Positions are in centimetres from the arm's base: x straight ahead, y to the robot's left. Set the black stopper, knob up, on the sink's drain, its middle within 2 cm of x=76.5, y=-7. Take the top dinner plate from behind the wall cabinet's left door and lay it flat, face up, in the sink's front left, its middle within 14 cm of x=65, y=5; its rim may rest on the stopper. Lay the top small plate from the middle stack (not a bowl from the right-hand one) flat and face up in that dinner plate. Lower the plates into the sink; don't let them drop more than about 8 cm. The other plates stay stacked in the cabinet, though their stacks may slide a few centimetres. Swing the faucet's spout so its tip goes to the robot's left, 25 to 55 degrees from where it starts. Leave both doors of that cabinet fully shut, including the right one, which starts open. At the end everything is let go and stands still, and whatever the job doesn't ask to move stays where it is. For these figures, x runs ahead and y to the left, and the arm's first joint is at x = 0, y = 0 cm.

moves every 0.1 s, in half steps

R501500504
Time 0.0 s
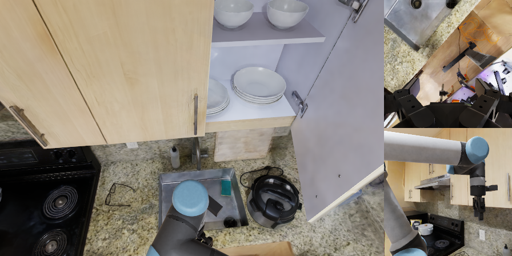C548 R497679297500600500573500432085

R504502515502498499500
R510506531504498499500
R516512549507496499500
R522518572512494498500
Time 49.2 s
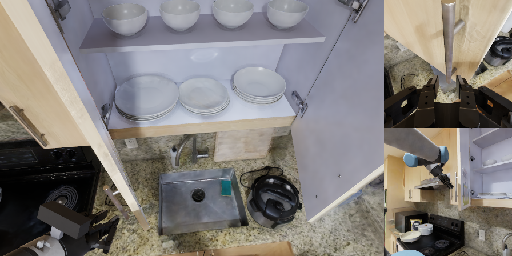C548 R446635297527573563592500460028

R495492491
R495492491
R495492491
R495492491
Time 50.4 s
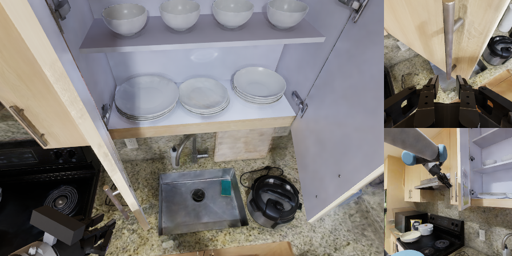C548 R445633294527573563592500460028

R499496496
R499496498
R499496498
hold
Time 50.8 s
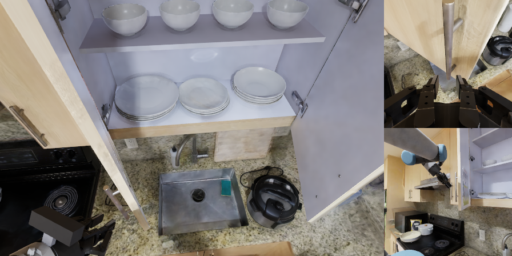C548 R444633294527573563592500460028

hold
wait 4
R502502499497500500500
R508504494490496500500
R514506486480492504500
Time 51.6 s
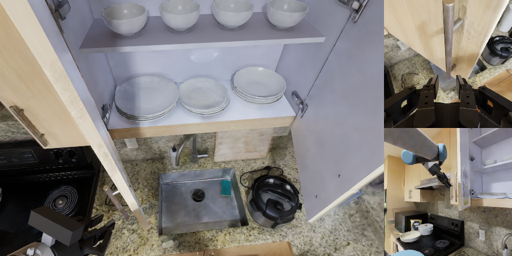C548 R445633294527574562592500461028

R523506474468486505500
R528504462458480511500
R529498443450474517500
R525490426445470524500
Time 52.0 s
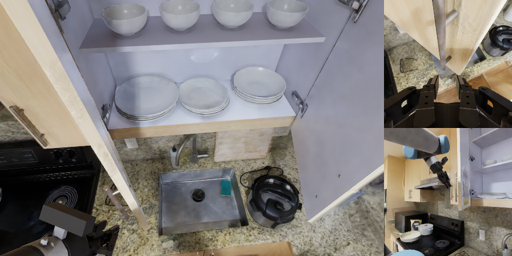C548 R448634290520584551595497468028

R517480409444466532500
R504468397447464540500
R489456388454464548500
R472444386463464553500
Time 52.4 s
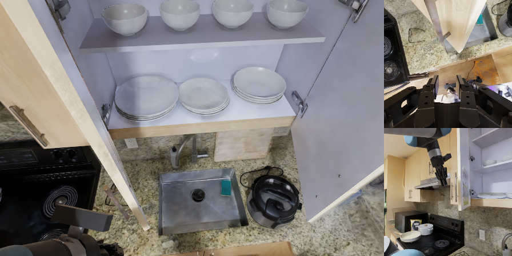C548 R449632280503594533598503480028

R458434390471468557500
R448428401481472556500
R445428416489478553500
R449434433495482545500
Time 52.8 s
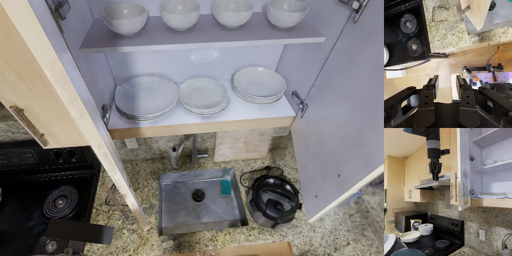C548 R443623266475595520596527492028

R459448453499488534500
R473464470500492523500
R483478483502496512500
R492488491501498507500
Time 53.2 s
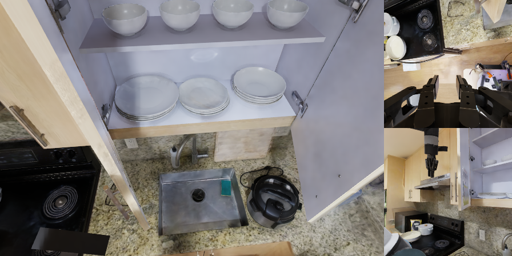C548 R440619262464592518593537496028

R496494495
hold
hold
hold
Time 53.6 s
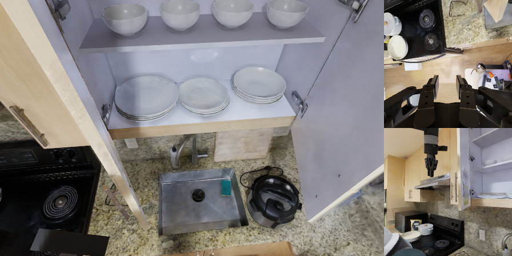C548 R439618261463591518592538496028

hold
R505498503499504498500
R521492514493516495500
R545484528484534490500
R575474545475554485500
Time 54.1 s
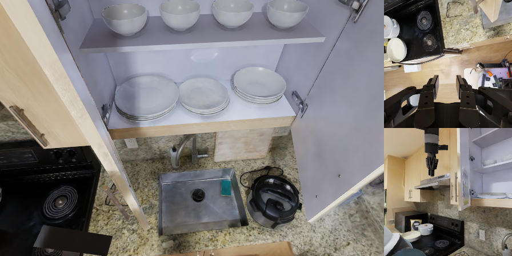C548 R441617262465592518592537490028

R602464559465576479500
R629456568460592476500
R650448571456606471500
R663444569456612468500
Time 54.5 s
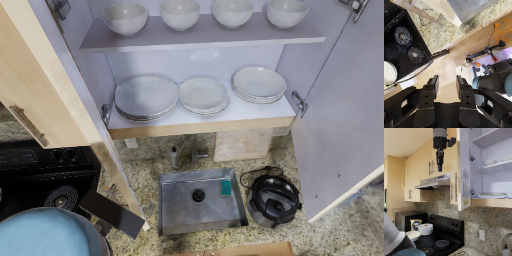C548 R453612269477596514587526459028

R670444564458614467500
R666446556462610466500
R655450545466600468500
R633458534472584471500
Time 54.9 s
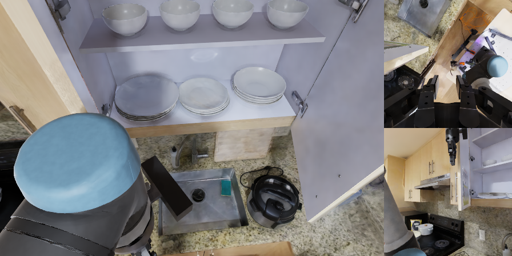C548 R473606276495600503561506421028

R601468524480562478500
R567480516487540484500
R539490510492524491500
R521496506496512495500
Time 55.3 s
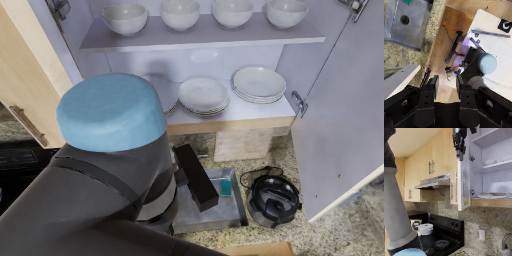C548 R484602279504600496539495408028

R511500504497506497500
R505500503
R503502503
R503500503
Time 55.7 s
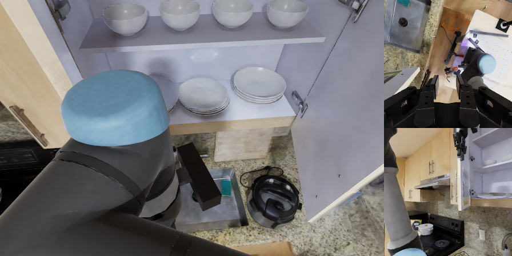C548 R485602279504600495537494407028

hold
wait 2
R498502504
R500504516503500500500
R501508533507500502500
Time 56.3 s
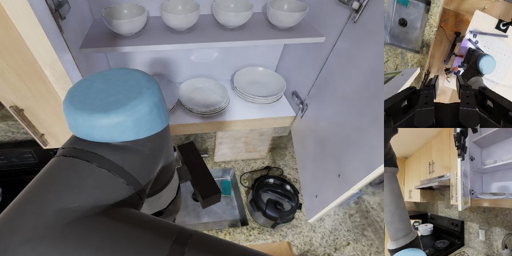C548 R486602280505600495537493407028

R502514557511502504500
R504520582517504505500
R506526606521506506500
R506530629526506507500
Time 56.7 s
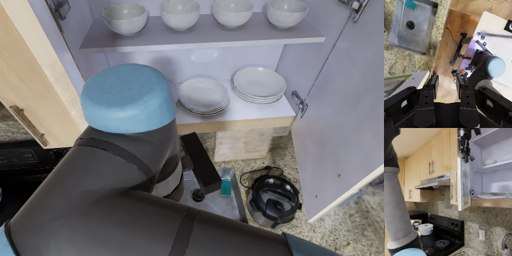C548 R486604289503600501536500407028

R505534650530506509500
R506538667534506511500
R505542681537508511500
R502546691541508513500
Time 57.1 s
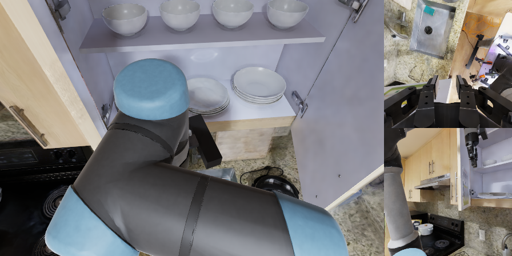C548 R487608308500599514533514406028

R500548698543506514500
R496550701544506516500
R493552701547504516500
R489552699548502518500
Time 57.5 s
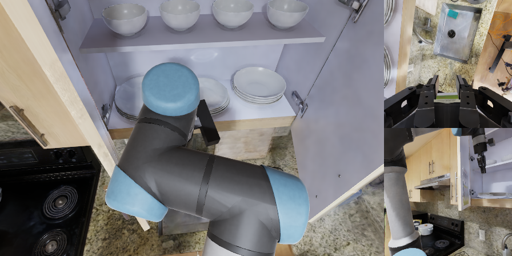C548 R487613329495595530529530409028

R487552693549502519500
R482552684549500519500
R477550673549498519500
R473550661549496519500
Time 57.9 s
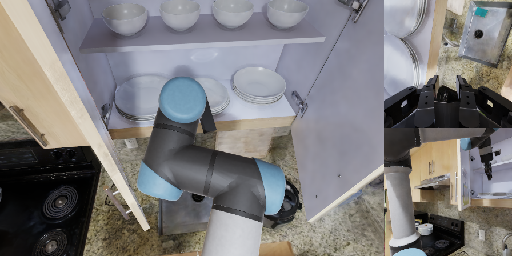C548 R485619355488585551525552419028

R469548646549494519500
R465546631546492519500
R462544615546492519500
R460544600544490519500
